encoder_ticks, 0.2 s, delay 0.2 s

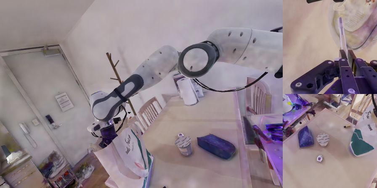R joints 5 55 16 -56 -4 115 -106, 775 223 231, 5 18 -98, -85 -51 -14, 10. Camera 224 536 613, 57 -79 -23, -79 -47 -39
2103,2677,2227,1415,2004,3359,837,10

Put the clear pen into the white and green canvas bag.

2092,2703,2232,1402,2007,3396,812,0
